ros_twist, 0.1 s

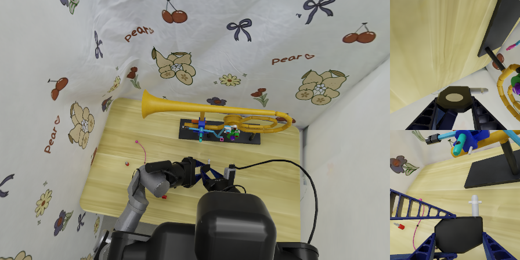R 353 15 150, 76 55 -34, 33 -78 -54, 50. L 356 31 153, 40 -61 -68, 88 6 46, 37. Camera 20 56 1292, 41 2 -91, 7 -100 1

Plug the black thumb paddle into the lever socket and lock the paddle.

right_twist: {linear: {x: 0.000, y: 0.000, z: 0.000}, angular: {x: 0.00, y: 0.00, z: 0.00}}
right_gripper: {position: 0.009}
left_twist: {linear: {x: 0.000, y: 0.000, z: 0.000}, angular: {x: 0.00, y: 0.00, z: 0.00}}
left_gripper: {position: 0.000}
